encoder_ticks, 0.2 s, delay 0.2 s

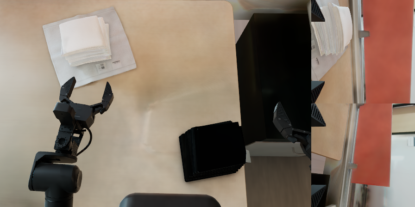R joints 31 -9 -55 -159 -37 54 32, 379 -362 272, 94 21 -26, 22 -97 3, 108. L joints 22 10 7 -134 10 30 -7, 482 225 128, 96 -14 -24, -15 -99 0, 108. Camera 147 12 962, 28 0 -96, 1 -100 0
2402,1950,1424,233,1632,2660,2409,108,2301,2159,2126,518,2160,2393,1968,108

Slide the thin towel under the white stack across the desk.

2402,1950,1424,233,1632,2660,2409,108,2256,2277,2148,476,2194,2549,1927,79
